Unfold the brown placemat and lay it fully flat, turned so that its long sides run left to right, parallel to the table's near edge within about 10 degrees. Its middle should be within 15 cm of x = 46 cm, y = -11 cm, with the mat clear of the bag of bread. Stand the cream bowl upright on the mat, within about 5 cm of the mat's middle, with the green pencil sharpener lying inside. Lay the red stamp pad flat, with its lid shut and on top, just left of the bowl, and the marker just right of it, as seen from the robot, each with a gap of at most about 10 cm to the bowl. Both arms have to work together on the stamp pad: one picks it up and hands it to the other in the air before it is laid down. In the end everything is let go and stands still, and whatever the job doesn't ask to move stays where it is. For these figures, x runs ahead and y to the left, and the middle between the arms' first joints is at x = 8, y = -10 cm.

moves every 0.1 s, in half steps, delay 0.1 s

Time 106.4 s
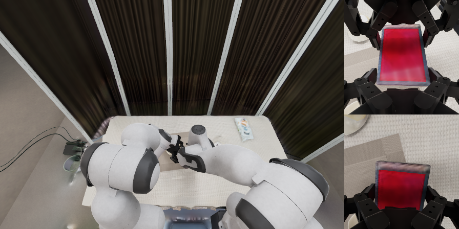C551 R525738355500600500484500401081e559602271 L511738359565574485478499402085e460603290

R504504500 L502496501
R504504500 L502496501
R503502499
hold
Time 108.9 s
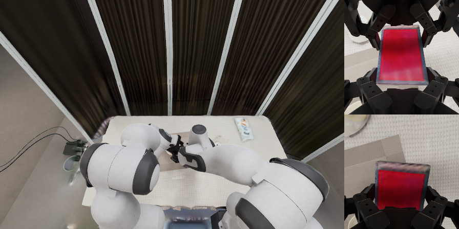C551 R525738355500600500484500401084e559602271 L511737359565574485478500402080e460603290

R503492499
R504484500
R517464497
R531444494
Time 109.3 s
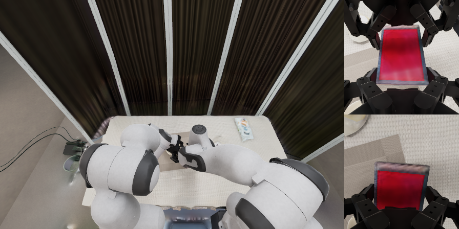C551 R525738355499600499484499401085e559602270 L511737359565575485478500402080e460602289

R559440491502500496460 L501504503
R583440491505500494460 L498508505
R603444491508500492460 L493512506
R594456491509498491461 L483520508
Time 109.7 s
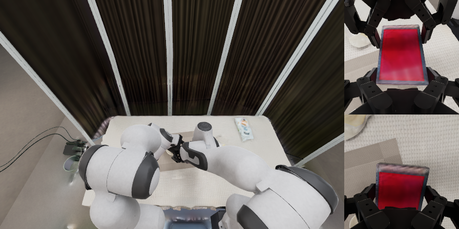C551 R529734354495600496483495402081e560602266 L514734358566574484476501403080e460602288

R614468496508496492461 L466528513498498504490
R630478499510492493461 L447534520498502505490
R653486500509490495490 L432538525498506505490
R647490500509490491490 L429542523498506505490
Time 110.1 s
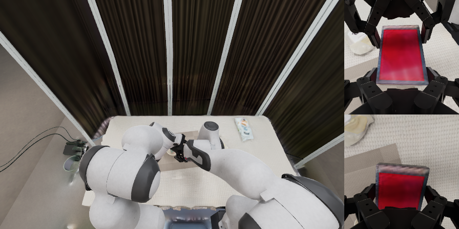C551 R533731354491600497482495402081e560602261 L519732358567573484475501403080e461602287

R643494494507490485490 L420548517499506506490
R662502489507488484490 L396554522500518509490
R657504487508486482490 L390556517500516509490
R653502485506486481490 L388556516501514512490
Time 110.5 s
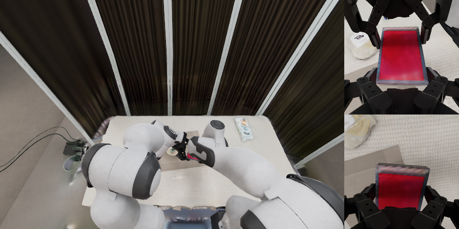C551 R536730356487599498481495402081e561602261 L522731360568571482473501404080e461602289

R650504483507484479490 L382558513501512512490
R644506481507482479490 L378558509503510512490
R642506480508482477490 L376560508503510512490
R642506480508482477490 L376560508503510512490
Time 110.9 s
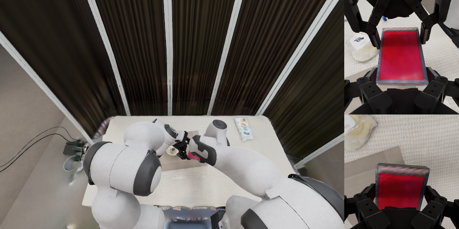C551 R537730356485599498480495402081e562602261 L523730360568570480472500404080e461603290

R642506480508482477490 L376558508503510512490
R642504480508482477490 L376558508503510512490
R644504481508482477490 L376558508503510512490
R644504481508480477490 L376558508503510512490
R644504481508480477490 L376558508503508512490
R644504481508480477490 L376558508503508512490
R644504481508482477490 L376558508503508512490
R500500500500500500490 L500500500500500500490
hold
R499500502 L501500498
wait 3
R501500503500500500514
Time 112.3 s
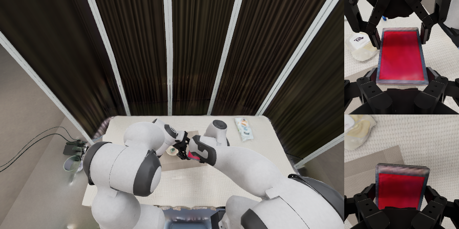C551 R537730356485599498480495402081e562602261 L522730360568571480472500404080e461603290

hold
hold
R501498503
R500496504
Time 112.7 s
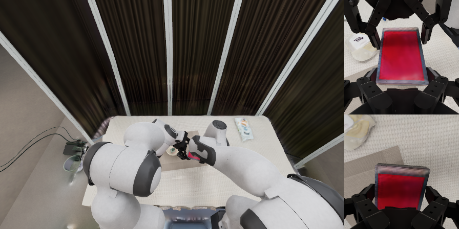C551 R537731356485599497480494402085e561602262 L523730360568571480471500404080e461603290

R500496504
R500494504
R500496504
R500496504
R500496504
R500496504
R505478504
R510460502
R522446499
R534434498
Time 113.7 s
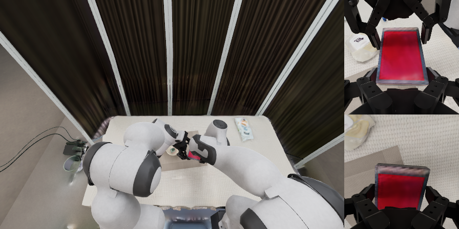C551 R537730356484599496480493402085e561602261 L523730360568571480471501404080e461603290

R561438492506500496500 L500504500
R582448488507500494500 L499506497
R583462486507500494500 L501506498
R598480487507498494500 L502506496
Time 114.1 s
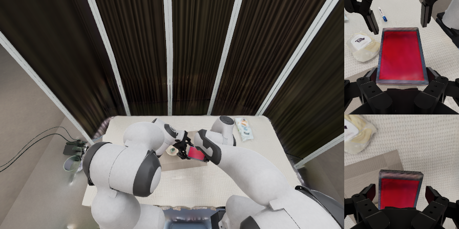C551 R543723355482598495480491402085e561603256 L523730361568570480471501404080e461603290

R605494490507496494500 L502506496
R614502494507494494500 L502506496
R618508496507494494500 L502506496
R618510500507492494500 L502506496
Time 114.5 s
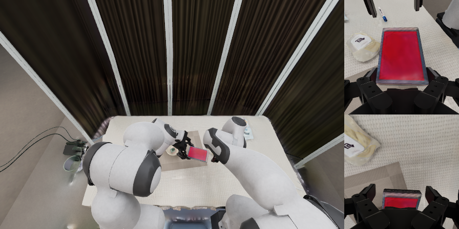C551 R555723354481598496483493402085e561603253 L523730361568570480472501404080e461603290

R617514504507492494500 L502504496
R594512505505492494500
R591518508504492495460
R592524510504492495460
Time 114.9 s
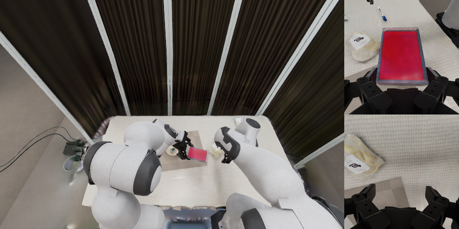C551 R570724354480598498486495401084e562603255 L523730360568570480472500404080e461603290

R602530512503492497460
R587528510502492496474
R590532509501492498490 L483502508500510500490
R592532510502492496500 L466504518500518500490
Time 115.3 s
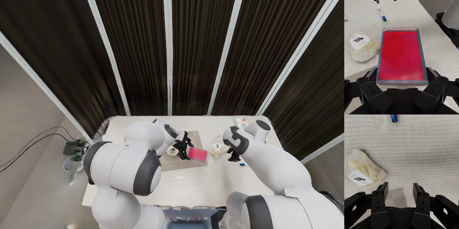C551 R581727354479598499490496401043e564601260 L523730360568570480471500404080e461603291

R599534513502490496500 L449508526500528500490
R585526516502492496500 L450508528500528500490
R589528517501492498500 L443510534501532498490
R592530519501492498500 L439514534501536498490
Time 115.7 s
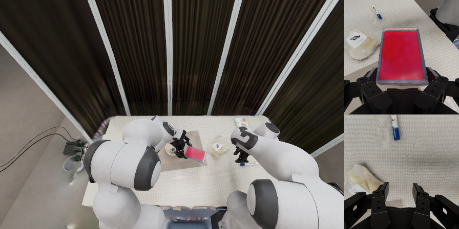C551 R593732354479598499493497400042e569600267 L518731362565571474463499407080e460604294

R601532519503490499500 L434514534501540498490
R589530517501492498500 L442512531500532496490
R591534516501492498500 L440512532500534496490
R593536517501490498500 L436512531499536497490
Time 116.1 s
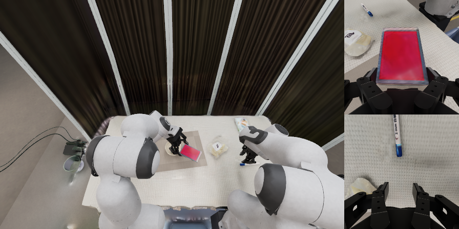C551 R604735354477597499497498400042e576599274 L511732366561571465451500413080e459607300

R601538519501490498500 L431512533501540498490
R587534517501492498500 L441510529501534498490
R589540516501492498500 L438510531501534498490
R592546515501490498500 L432512529499536497490
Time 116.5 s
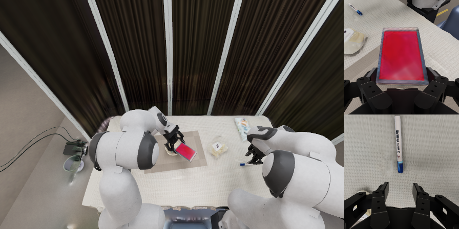C551 R615740355475597499500500400042e583600281 L504733370556571457439500421080e457610307

R599550513501488498500 L425512530499540497490
R587544512499490497500 L435510528499534497490
R563532511500494496500 L423512536498540499490
R541520512498496495500 L412514540498546499490
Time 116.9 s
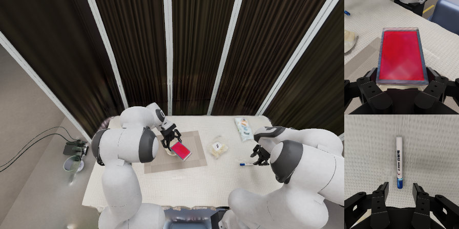C551 R625745356473596499504500400042e591602288 L497735373549571449428500431080e456614313

R524508511499496493500 L421510535498542499490
R518502508500496491500 L413512542498544499490
R519498506500496491500 L405514545498548499490
R517498505500498491500 L416512537498542499490
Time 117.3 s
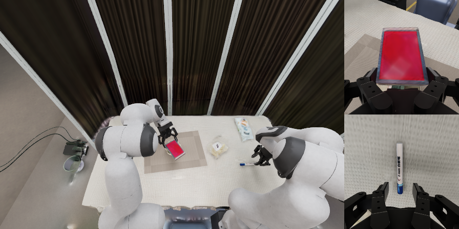C551 R627747356473596499505500400042e594603290 L488736378538571441416500446080e455619320

R515498507501498494500 L409512543498542499490
R509500504 L402514544498546499490
R505500502 L412510535498540499490
L408510540496544498490
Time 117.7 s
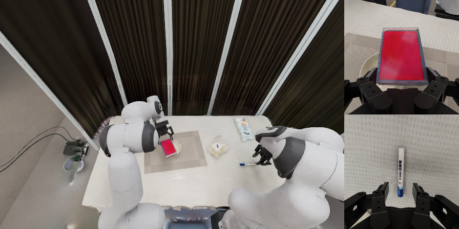C551 R629747357476597499507501400042e594603290 L478738383526571435407500463080e454625326

L402510544496548500490
L411508537497540501490
L415518539497542501490
L414528536497544501490
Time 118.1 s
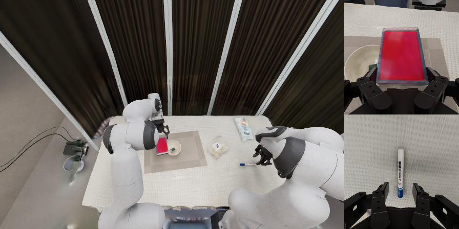C551 R630747357476597499506500400042e594603290 L468740388513571431402501482080e453631331

L429550521496536500490
L449572510495524502490
L465560504495514502490
L473566501497510503490
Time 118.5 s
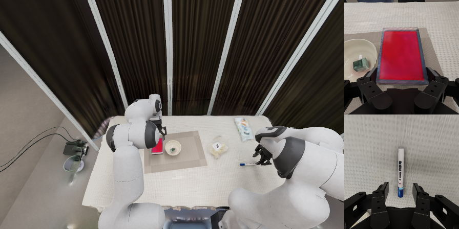C551 R629747357476597499506500400042e594603290 L462747390505571429400502495080e453637335

L475568502501510503490
L476560505501510503490
L473556506501510503490
L472542505501510503490
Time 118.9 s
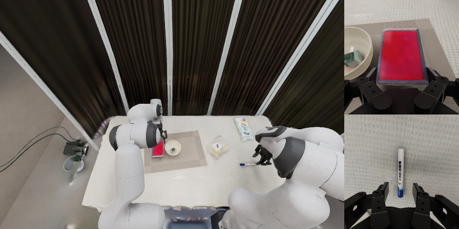C551 R629747357476597499506500400042e594603290 L463758389504570429400502495080e453642338

L470534509501508503490
L471520511501508503490
L471510511501508503490
L471504511501508503514
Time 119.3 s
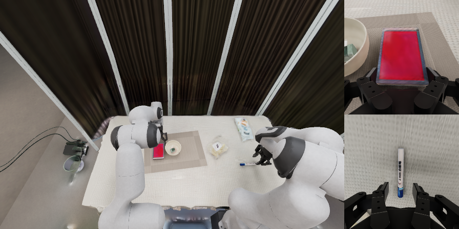C551 R629747357476597499506500400042e595603290 L463763389504570429400502495080e453645340

L469500510501508503505
L470500509501508503505
L470500509501508503500
L470500509501508503500
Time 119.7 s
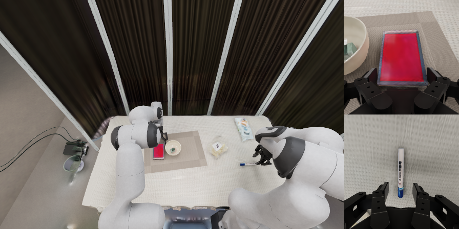C551 R629747357476597499506500400042e595603290 L463763389504570429400502496085e453645340

L473500506501508503500
L481502504
L488502501
hold
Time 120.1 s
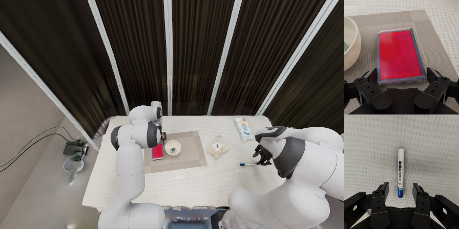C551 R629747357476597499506500400042e595603290 L459763390501571429400500499085e453646340

hold
hold
L501494518
L498492539
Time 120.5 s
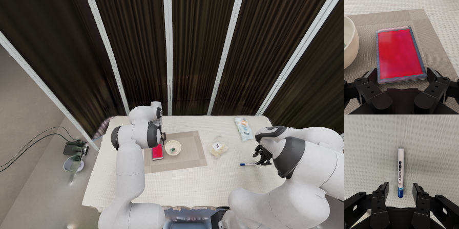C551 R629747357476597499506500400042e595603290 L459764390500571429400500500085e453647341

L497488556
L496488568
L487468558
L482446547
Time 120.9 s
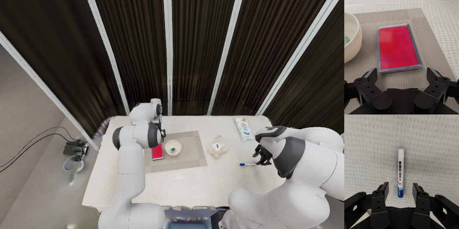C551 R629747357476597499506500400042e595603290 L458761397500570429400500500085e452650342

L475426537
L480434526
L478428521
L477422518
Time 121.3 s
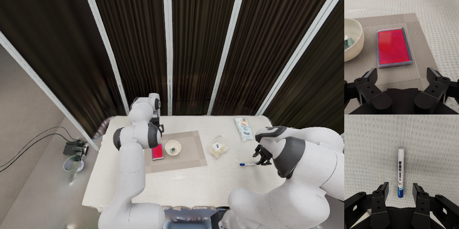C551 R629747357476597499506500400042e595603290 L454753402500570429400500500085e452653343

L474412515
L478420514
L481424513
L484434511
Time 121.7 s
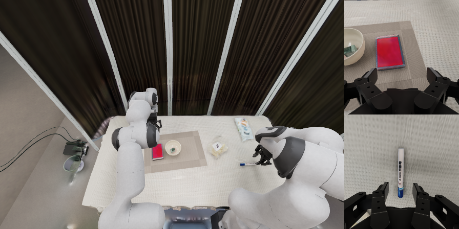C551 R629747357476597499506500400042e595603290 L451742405501570429400500499085e451652343

L486444507
L489452506
L491458505
L492464503
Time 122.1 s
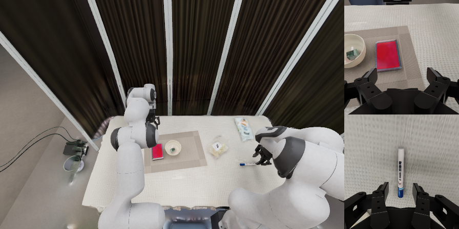C551 R629747357476597499506500400042e595603290 L448735406501570429400500499085e450651343

L494468504
L494470504
L495472502
L495472502
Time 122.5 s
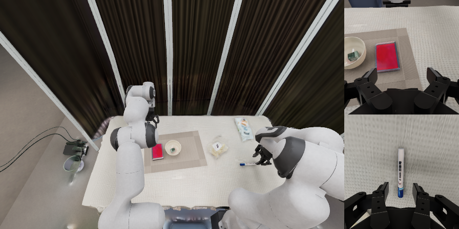C551 R629747357476597499506500400042e595603290 L447732407501570429400500499085e450651343

L497476503
L497482501
L500486500
L500490500
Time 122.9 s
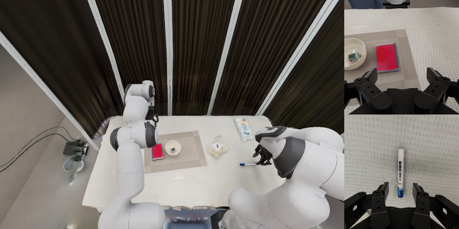C551 R629747357476597499506500400042e595603290 L446729408501570429400500499085e449651342

L501492498
L501492498
L501492498
L501492498
L501494498
L501494498
L501496498
hold
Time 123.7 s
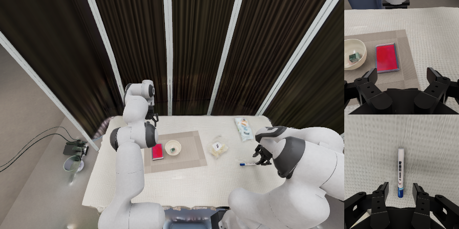C551 R629747357476597499506500400042e595603290 L446728408501571429400500499085e449651342

hold
L502502496
L502502496
L502502496
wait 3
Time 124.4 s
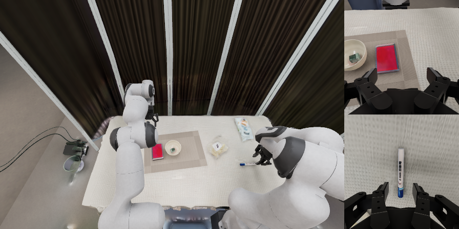C551 R629747357476597499506500400042e595603290 L446728407501570429400500500085e449651342

hold
hold
hold
hold
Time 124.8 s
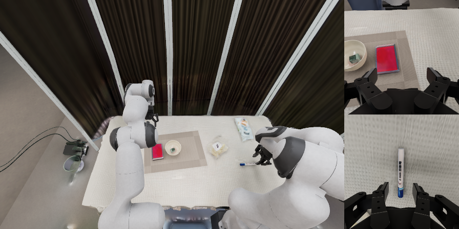C551 R629747357476597499506500400042e595603291 L446728407501570429400500500085e450650342

L501504503
L501504503
R493524501 L501504503
R486542502500496500500 L501504503
R484548502 L501504503
R486554502
R488550501
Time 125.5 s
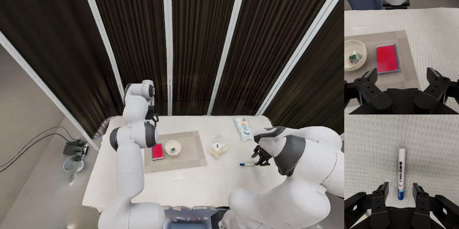C551 R628751357476597498508500400042e597604293 L446728407500570429400500500085e450650342

R491542500
R495534502
R497526503
R496522505
